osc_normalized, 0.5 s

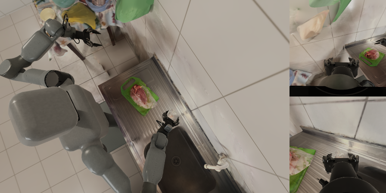R 509 -238 162, 64 32 -70, 45 -89 -1, 89. L 295 462 365, 76 -29 -58, -36 -93 -1, 89. Camera 295 -212 1365, 7 16 -98, 88 -48 -1

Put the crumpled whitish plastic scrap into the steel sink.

[0.015, 0.005, -0.099, -0.007, -0.005, -0.010, -0.07, 0.000, 0.000, 0.000, 0.000, 0.000, 0.000, -1.00]
